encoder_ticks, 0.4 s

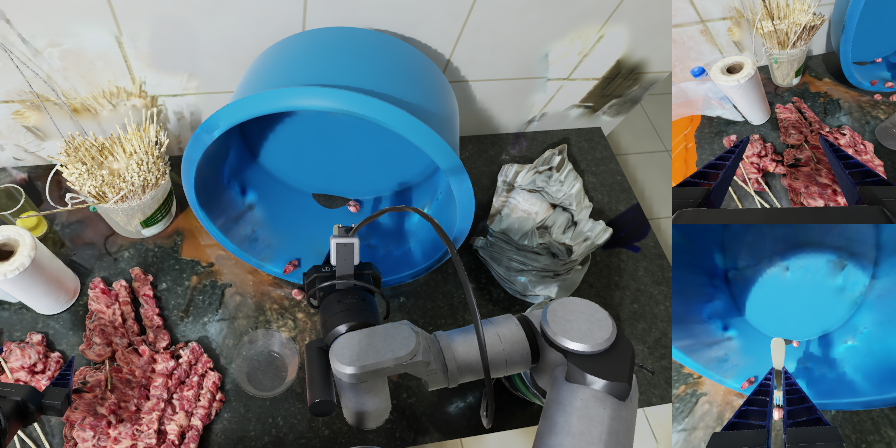R joints -70 -55 80 -130 -5 92 10, 471 -149 209, 89 -7 -45, -5 -100 5, 12. L joints 25 36 27 -142 55 59 98, 343 331 196, 80 -19 -58, -25 -97 -2, 103. Camera 152 -9 959, 43 -17 -89, -15 -98 12
1256,1426,2960,565,1993,3099,2163,12,2331,2453,2360,436,2678,2714,3158,103

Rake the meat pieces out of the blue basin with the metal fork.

1248,1420,2951,556,1981,3104,2159,0,2331,2453,2360,436,2678,2714,3158,103
